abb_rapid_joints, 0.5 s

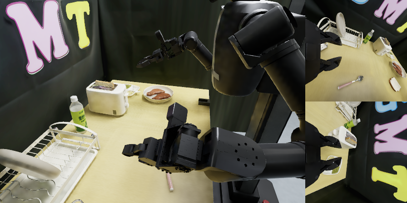R joints 3 -10 -6 -142 -11 70 9, 512 -235 259, 88 15 -45, 17 -99 0, 37. L joints 36 27 46 -117 -14 -18 -67, 327 420 202, 63 -39 -67, -78 -23 -59, 48. Camera 171 805 662, 20 -83 -52, -97 -23 0
T_ROB_R: MoveAbsJ [2.7,-10.3,-6.0,-141.5,-10.9,69.7,8.9], vmax, fine, tool0;
T_ROB_R: g_MoveTo 36.8;
T_ROB_L: MoveAbsJ [35.9,26.8,45.9,-116.9,-13.8,-18.2,-67.3], vmax, fine, tool0;
T_ROB_L: g_MoveTo 47.6;

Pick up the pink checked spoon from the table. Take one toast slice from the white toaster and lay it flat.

T_ROB_R: MoveAbsJ [-3.0,-9.2,-1.6,-139.0,-15.4,74.0,-0.2], vmax, fine, tool0;
T_ROB_R: g_MoveTo 34.6;
T_ROB_L: MoveAbsJ [36.8,28.4,46.0,-114.2,-16.2,-26.4,-65.4], vmax, fine, tool0;
T_ROB_L: g_MoveTo 47.1;
